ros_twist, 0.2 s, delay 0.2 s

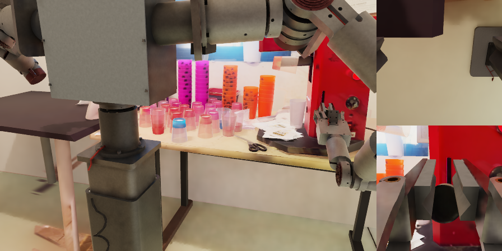R 386 -539 211, 97 7 25, 7 -100 1, 15. L 308 471 184, -3 1 -100, 0 -100 -1, 82. Camera -682 -428 456, 89 33 -30, 34 -94 -1

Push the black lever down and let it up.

right_twist: {linear: {x: -0.001, y: -0.002, z: -0.055}, angular: {x: 0.00, y: 0.00, z: 0.00}}
right_gripper: {position: 0.014}
left_twist: {linear: {x: 0.000, y: 0.000, z: 0.000}, angular: {x: 0.00, y: 0.00, z: 0.00}}
left_gripper: {position: 0.082}
